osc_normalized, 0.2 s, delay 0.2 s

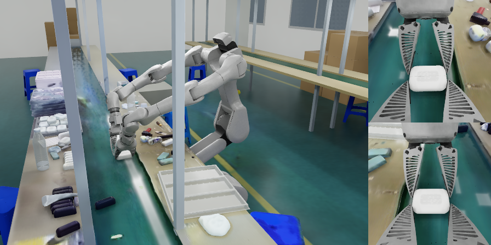R 466 -27 5, 0 59 -81, 100 0 0, 87. L 465 20 6, 1 -59 -81, -100 -1 -1, 87. Base. Camera 793 1683 812, -36 -87 -34, -92 39 0

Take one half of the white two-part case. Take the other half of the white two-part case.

[0.001, -0.002, 0.001, 0.000, 0.000, 0.000, -0.75, 0.000, 0.000, 0.000, 0.000, 0.000, 0.000, -0.74, 0.000, 0.000, 0.000]
